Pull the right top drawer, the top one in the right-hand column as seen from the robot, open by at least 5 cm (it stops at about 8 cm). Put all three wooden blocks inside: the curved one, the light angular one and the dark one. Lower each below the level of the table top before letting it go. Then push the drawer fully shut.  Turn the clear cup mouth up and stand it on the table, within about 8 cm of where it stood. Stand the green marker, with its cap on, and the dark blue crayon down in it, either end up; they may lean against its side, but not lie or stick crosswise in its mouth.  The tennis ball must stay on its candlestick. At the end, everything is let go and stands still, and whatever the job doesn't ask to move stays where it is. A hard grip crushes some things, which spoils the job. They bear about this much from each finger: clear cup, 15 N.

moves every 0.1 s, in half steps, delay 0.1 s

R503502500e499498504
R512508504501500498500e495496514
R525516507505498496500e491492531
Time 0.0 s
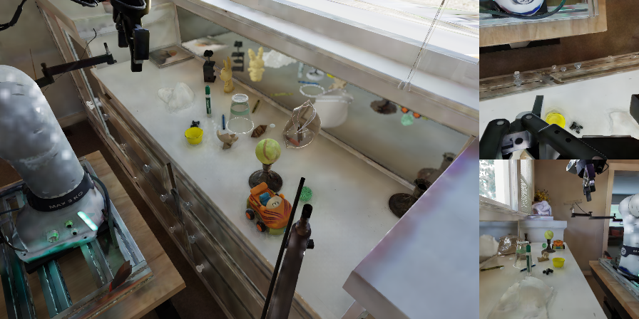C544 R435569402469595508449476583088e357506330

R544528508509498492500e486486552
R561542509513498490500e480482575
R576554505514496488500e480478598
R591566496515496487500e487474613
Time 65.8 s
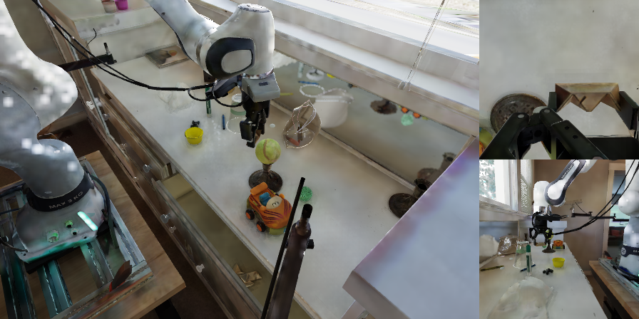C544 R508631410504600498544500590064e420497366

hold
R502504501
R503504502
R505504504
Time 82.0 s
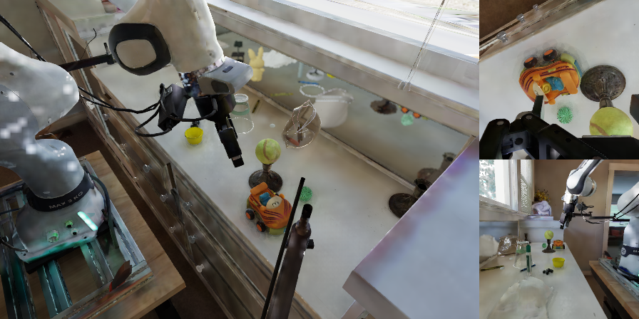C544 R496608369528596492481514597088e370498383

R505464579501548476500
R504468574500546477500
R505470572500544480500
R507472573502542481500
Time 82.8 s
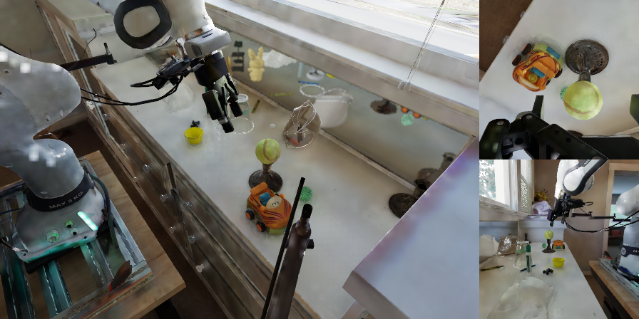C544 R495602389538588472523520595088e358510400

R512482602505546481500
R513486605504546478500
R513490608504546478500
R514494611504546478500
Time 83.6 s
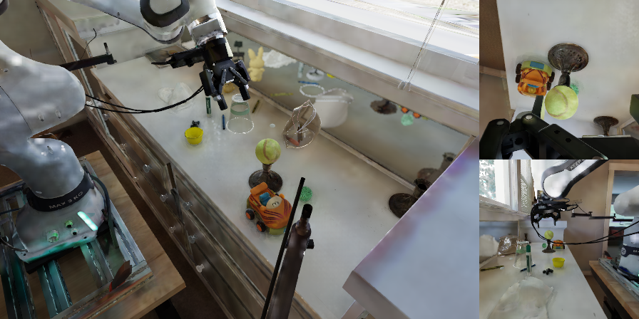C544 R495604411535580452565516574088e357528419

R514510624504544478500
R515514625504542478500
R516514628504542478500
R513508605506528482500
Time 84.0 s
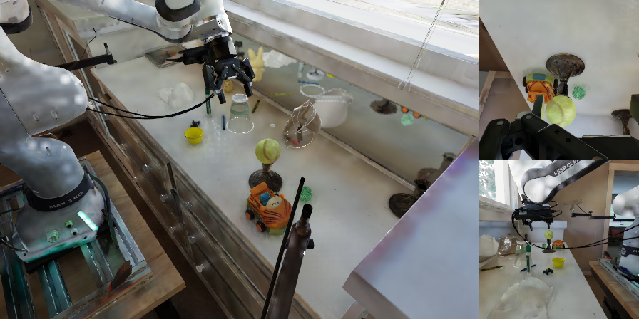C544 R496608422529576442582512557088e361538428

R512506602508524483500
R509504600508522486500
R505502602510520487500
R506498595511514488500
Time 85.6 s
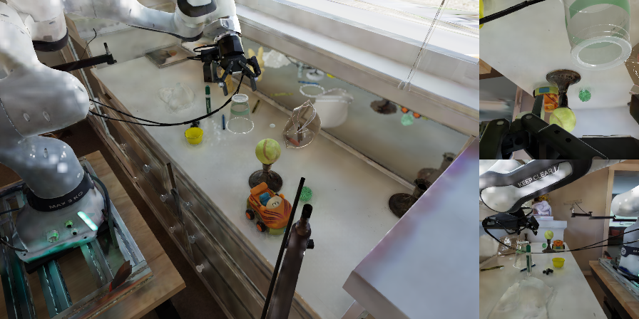C544 R497612440522570433593505536088e373550437

R498488559514498495500
R498488559515496497500
R497488550512496497500
R497488530508498499500
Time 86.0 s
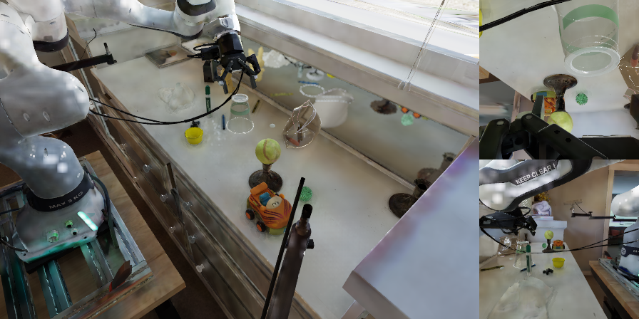C544 R497613444524572435593503537088e373551437

R496490515
R496494502
R497498498
R497500498
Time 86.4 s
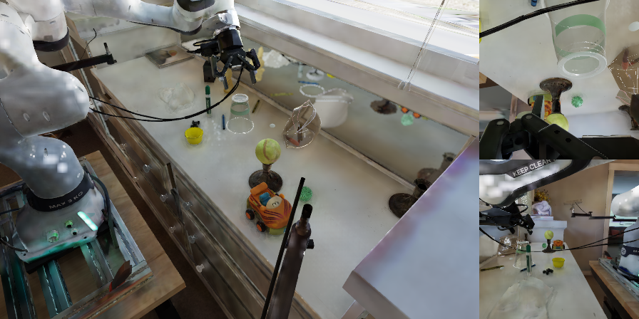C544 R498611447525574437593501537088e373550437

R497500498
R497500498
hold
hold
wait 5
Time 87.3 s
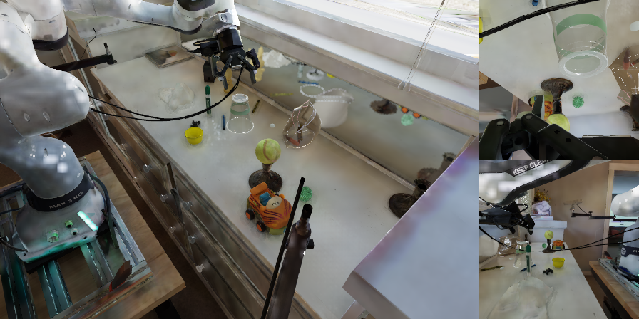C544 R497611447524574437593501537088e373550437

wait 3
R500524500
R503548500
R504570498
R510576500
R516558499499500494500
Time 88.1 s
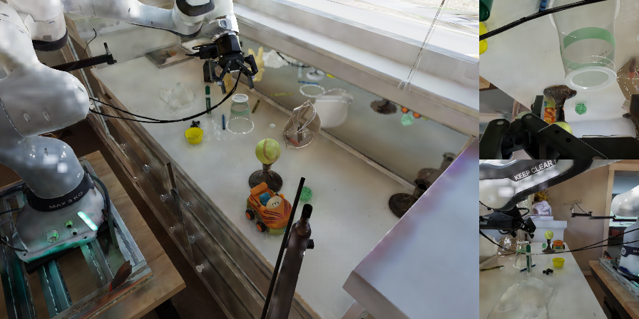C544 R495617447522575438593504537088e373550437

R518536499499500492500
R523520500499500492500
R522512501499500492481
R520508500499500494481
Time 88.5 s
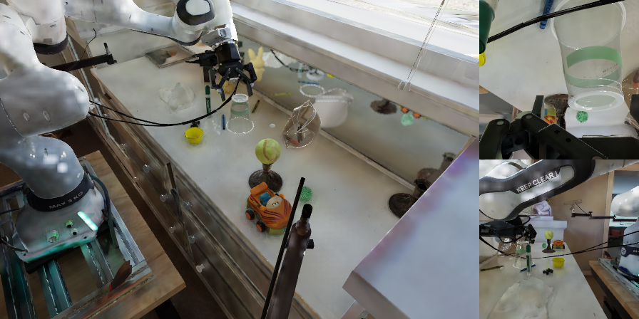C544 R495621447522575438593504537087e372552438

R519508502499500494483
R519508502499500494494
R517508501499500494500
R516506499
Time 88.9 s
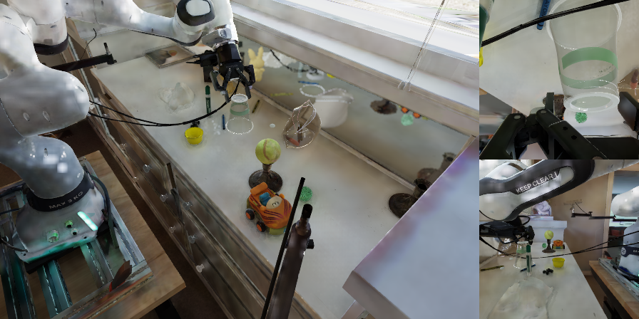C544 R496622447523575438593503537069e372553438

R510504500
R506502502
R502500504
R500498507
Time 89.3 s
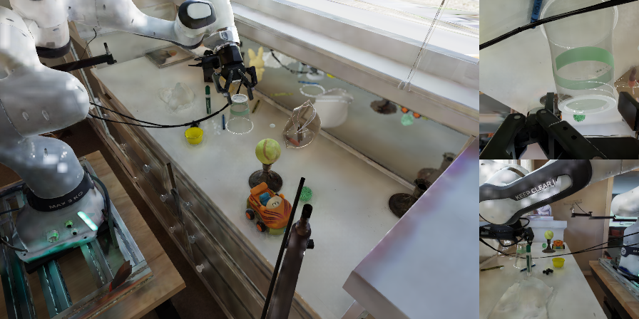C544 R497623446524574437593501537069e373555438

R499498504
R498512503
R497524500
R498524499
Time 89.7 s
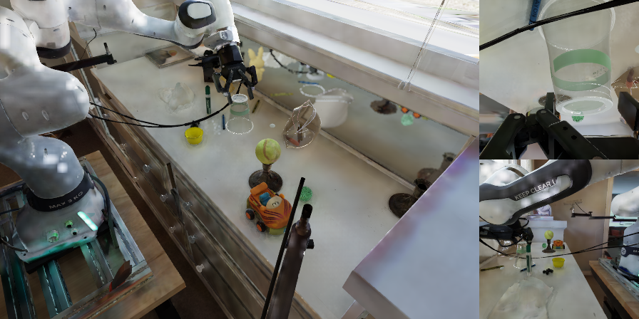C544 R498623447525574438593501538069e373555438

R500526497
R501524498
R501518498
R501518498
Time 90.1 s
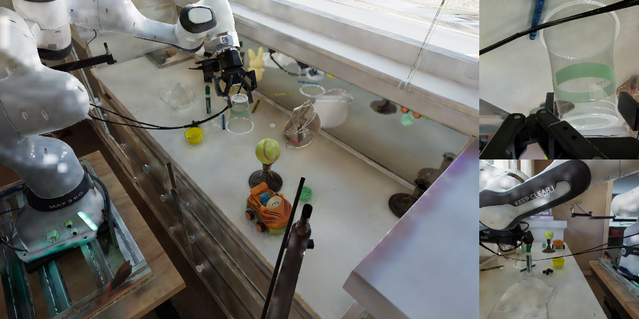C544 R497627447524574438593502537069e373556439

R500518500
R500516500
R500518500
R501518498
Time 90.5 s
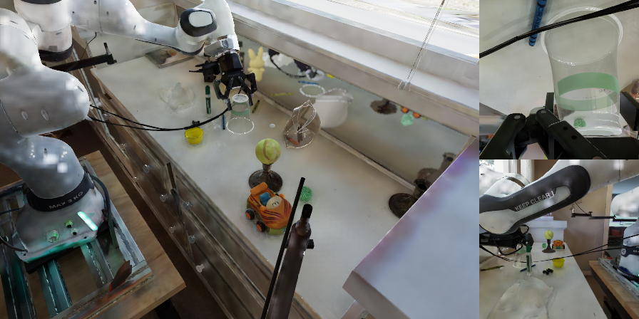C544 R497629447524574437593502537069e373558439

R501518498
R501514498
R500514500
R500514500
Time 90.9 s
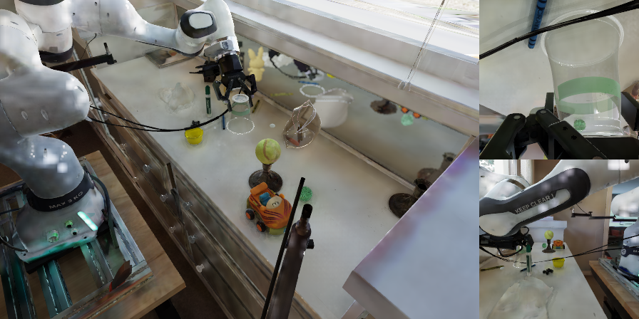C544 R497630447524574437593501537069e373558439

R500514500
R500512500
R500512500
R500512500
R500512500
R500510500
R500510500
R500510500
R500510500
R500510500
R500510500
R500510500
R500510500
R500510500
R500510500
R500488500
R500468500
R500458500506502502500
R498448499510504503500
R495446496521506509500
R490450493533510515500
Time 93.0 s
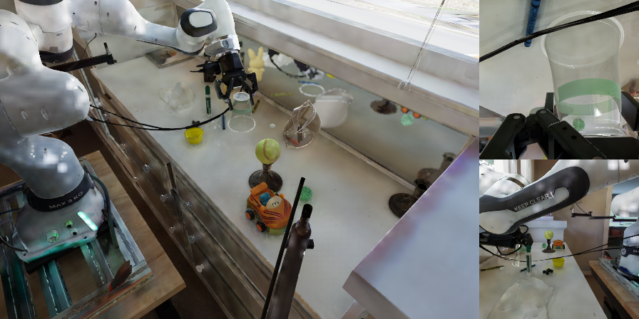C544 R498629447525575438593500537069e373558439

R484458488541512522500
R479464484547512524500
R478470486549510525500
R475476486550508523500
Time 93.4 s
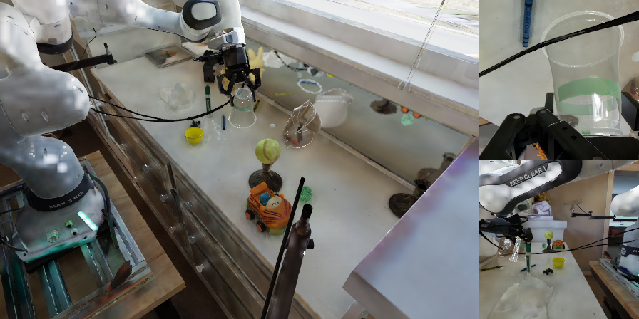C544 R499625447517586452596497529069e375551438

R474482488551508522500
R474486488551508522500
R474488488551508519500
R474490488551506519500
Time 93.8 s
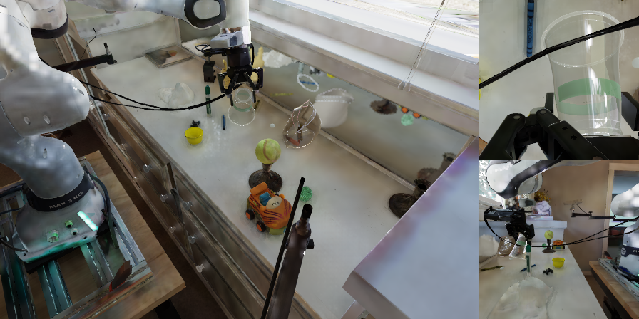C544 R499624446509596473598497522069e377541435

R472494487552506517500
R472496487552506517500
R471498488553506516500
R471500488552506514500
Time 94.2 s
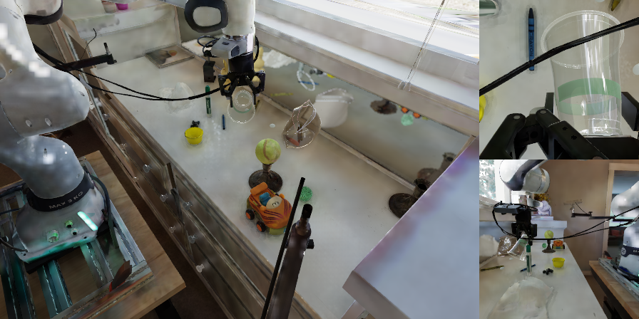C544 R498624445503600496599497514069e380532431

R470504490553506513500
R470506490553506513500
R470508490554506511500
R472510491553504510500
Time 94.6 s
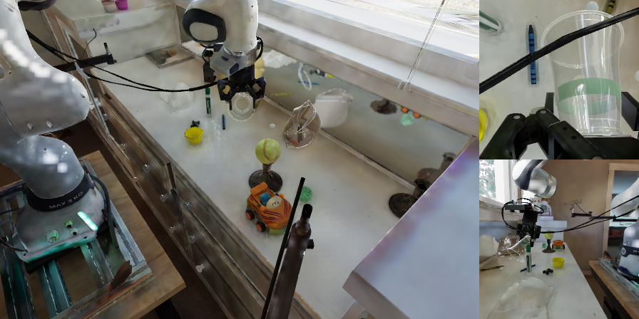C544 R498626444501598520600497507069e383524426

R470512493551504509500
R471514495552504507500
R470518497551504506500
R470520500549502505500
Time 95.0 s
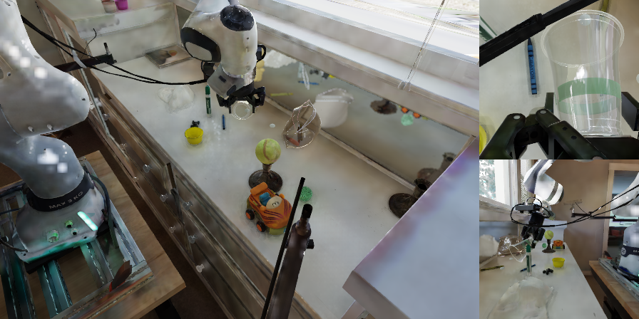C544 R498628442502590543600498500069e388517420

R470520500548502504500
R472520501549504502500
R472522501553504500500
R470522503557506501500
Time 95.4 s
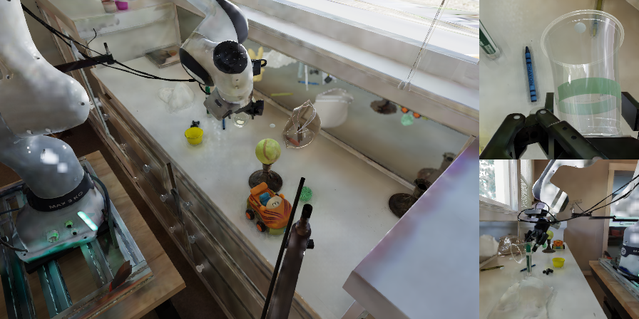C544 R497632440506579561600498493069e396513415

R469522504560504498500
R471516505558504496500
R472506507545502497500
R474494511531498499500
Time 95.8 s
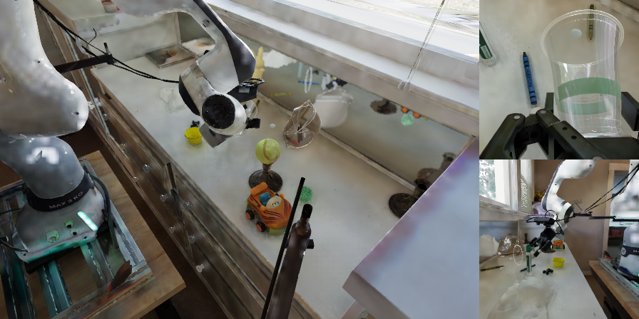C544 R497638438511562578599500486069e407512412

R475486516520494497500
R475482523514492498500
R475482523511492498500
R474490521510492500500
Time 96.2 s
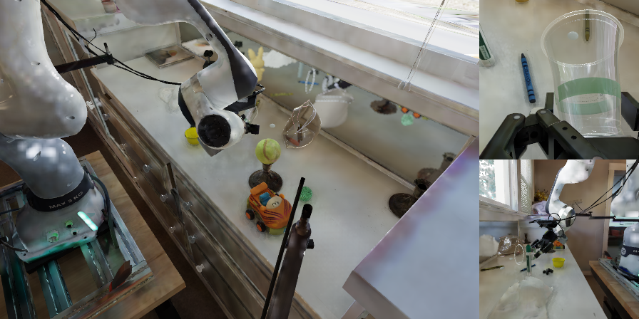C544 R497639438513556582599500484069e412512412

R475496519508492499500
R479502511508494499500
R481506508507496498500
R484510505506496499500
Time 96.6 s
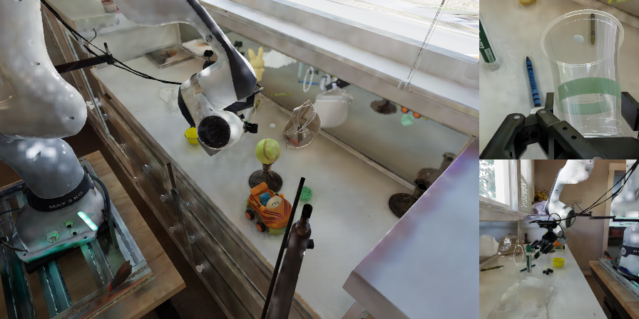C544 R495639440512555583599500486069e412513412

R485512503506496499500
R486508505504494501500
R488506503503494500500
R489504502
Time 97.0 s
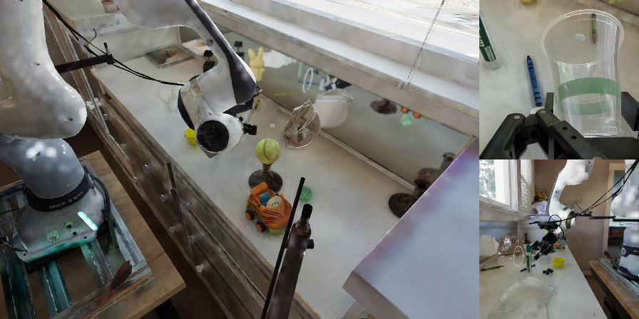C544 R495640440512553584599500485069e414513411

R489502504
R489502504503494500519
R489502504503494500519
R489504502501496498517
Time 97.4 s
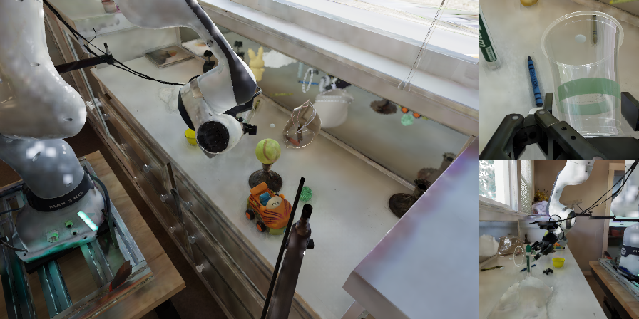C544 R495640440512553584599500486076e414513412

R493504500500498500507
R494504498
R496502499
hold
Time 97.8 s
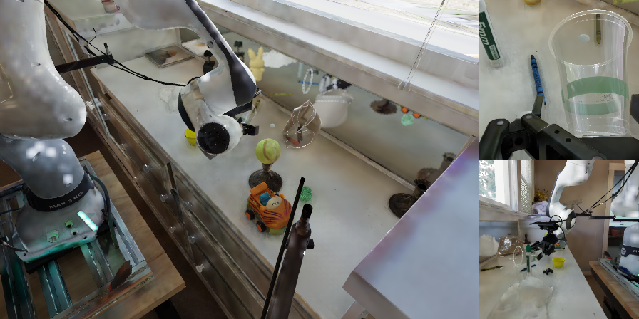C544 R494641440511553584599500487088e414514412

hold
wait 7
R506488499489500502500
R513480500480500503500
R513470500468500506500
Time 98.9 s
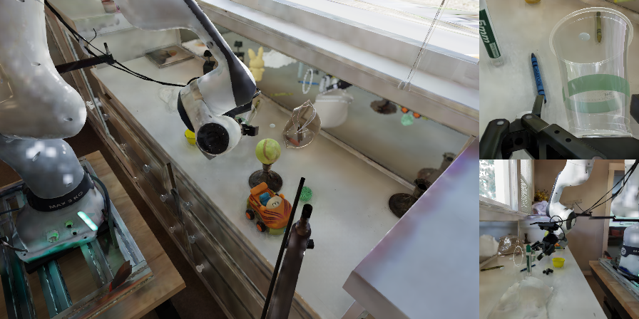C544 R494641440511554584599499487088e413514412

R509462504461500508500
R505456506460502510500
R502458504460502510500
R502464501463504509500
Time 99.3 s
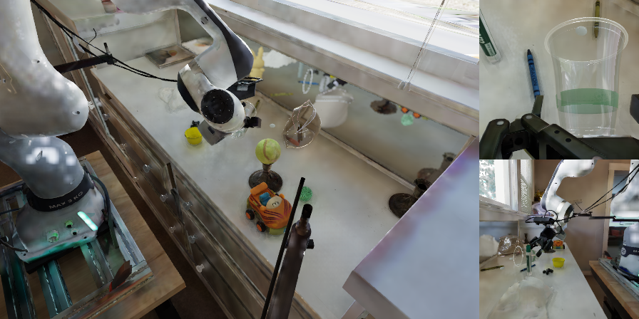C544 R495638440510566575599499488088e406510411

R504468495467504507500
R505474494470504507500
R506476492471506505500
R509478492471506505500
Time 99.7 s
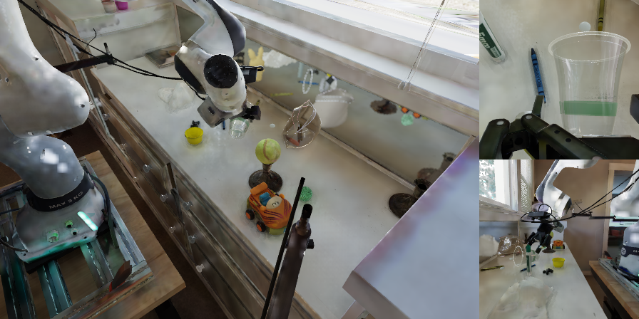C544 R494634440507578562599501489088e397508410

R510480493469506504500
R512482491465504503500
R513482490462506504500
R514482491458506503500
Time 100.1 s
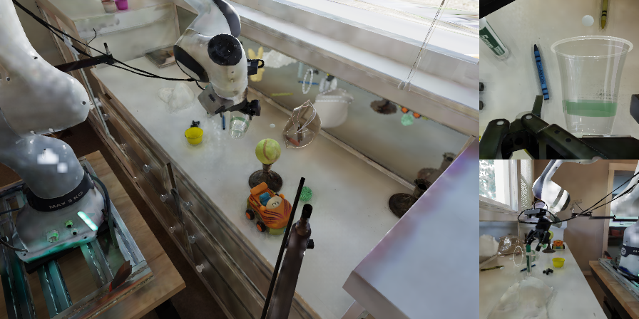C544 R494632440503585553599503489088e393508410

R517482491456506502500
R517482491453506499500
R517482488453506499500
R516480489450506500500
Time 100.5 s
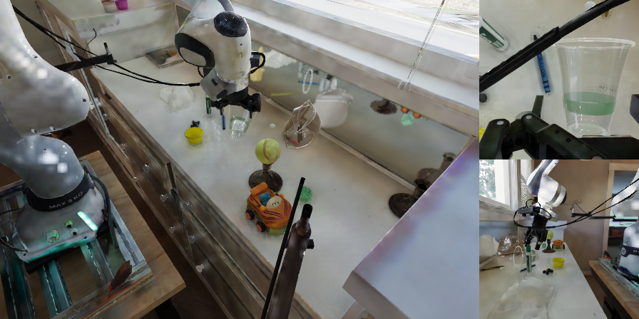C544 R494631440501593537599504488088e389512414

R514480488449504501500
R516478489446504502500
R517478488444506500500
R518478489442506501500
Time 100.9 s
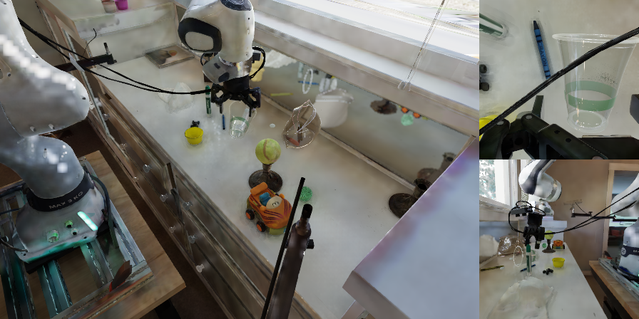C544 R493630440497599516599505487088e385518420

R521480489440506500500
R523482490437504500481
R526486489437504500481
R530488490440504500483
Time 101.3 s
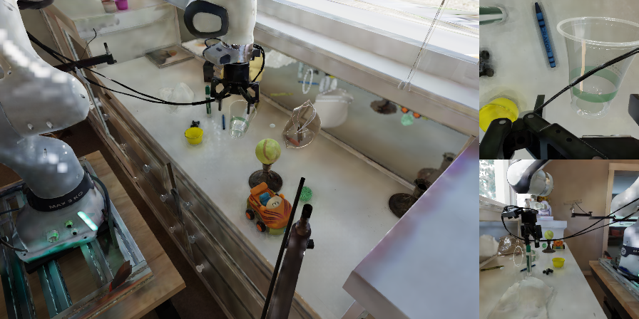C544 R492628439493599490599506486081e383526427

R532486491444504498494
R532486494458504496500
R531484496472502494500
R528484499483502492500
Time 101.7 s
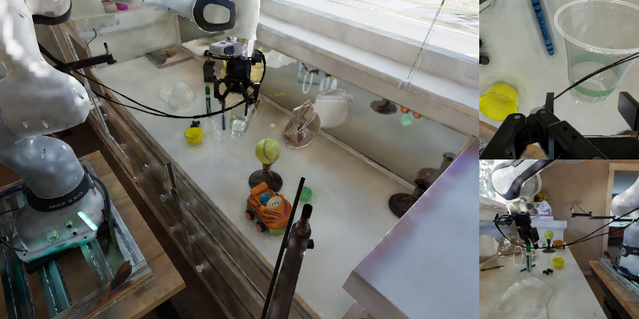C544 R492629438490594469599505484069e385535433

R524482501490502493500
R522480501492502494500
R520480503492502494500
R516482505495502494500
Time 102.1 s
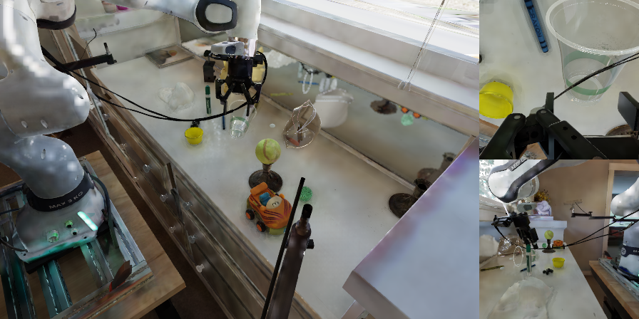C544 R494628438491593465599503484069e386537434

R510488503
R504494501
hold
hold
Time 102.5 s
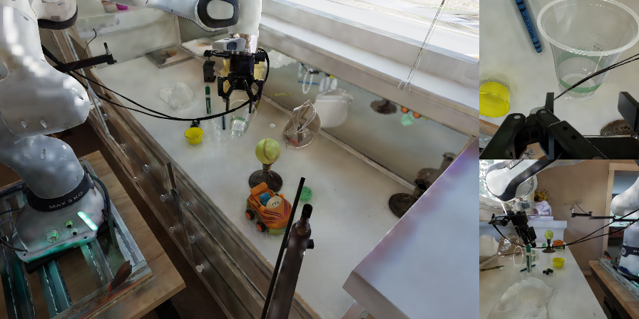C544 R495627439493593463599501483069e386537434

hold
R500516500
R500532500
R500532503
R500542503
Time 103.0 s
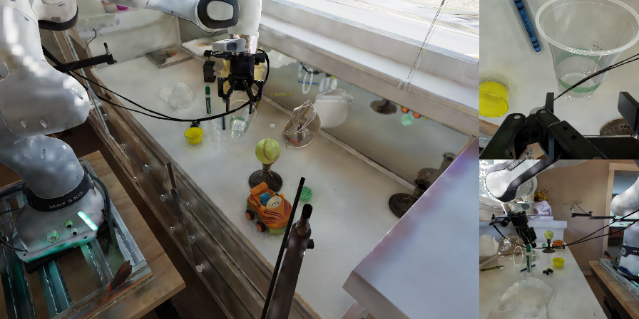C544 R495627438493592462599501483069e386538435

R502544507
R504544508506502499500
R504544511508502499500
R506540512508500499500
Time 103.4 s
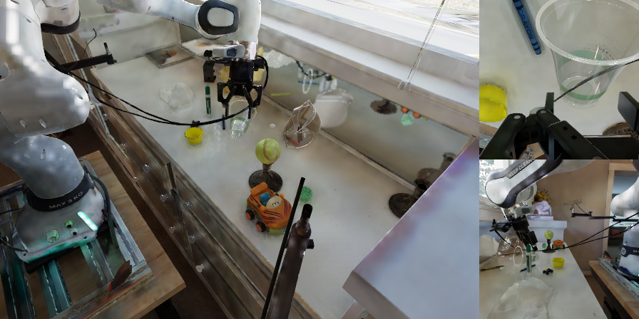C544 R495631437492591460599501483069e387540436

R505536514508500499500
R505534514508500499500
R506534515508500499500
R506534515508500499500
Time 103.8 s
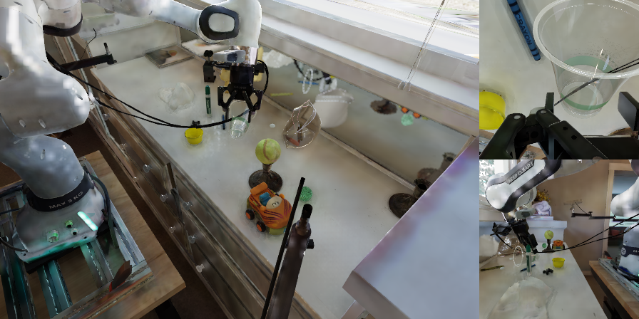C544 R495635437491591460598502482069e387542436

R506528515508500496500
R506524515508498496500
R505518516508498496500
R503516515508500499500
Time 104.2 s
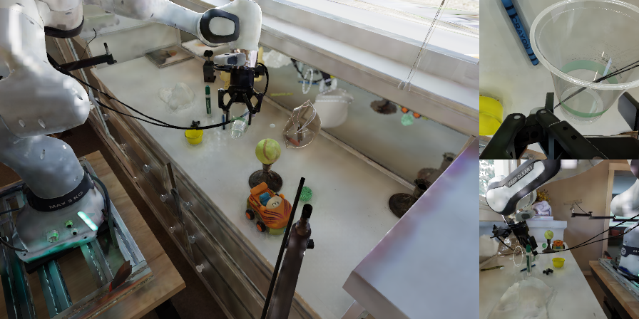C544 R495637437492591460598501482069e388543437

R503516515508500499500
R502516517508500499500
R503514512507500498500
R502510507
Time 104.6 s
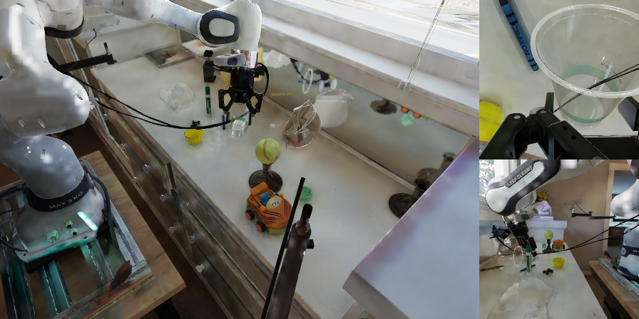C544 R495638438492592462598501482069e388543437

R500508503
R497506500
R497506500
R497506500
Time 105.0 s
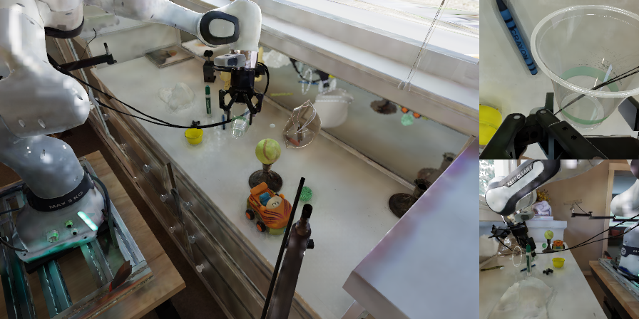C544 R496638439493593463598501482069e388543437

R497506500
R497504500
R497504500
R497504500
R497504500
R497504500
R497504500
R497504500
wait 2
R497508500
R497510500
R497510500
R497510500
R497510500
R497510500
R497510500
R497510500
R497510500
R497510500
R497510500
R497510500
R497510500
R497510500
R497510500
R499492502
R499472502
R502464504508500499500
R504454508516500499500
R505452514528502496500
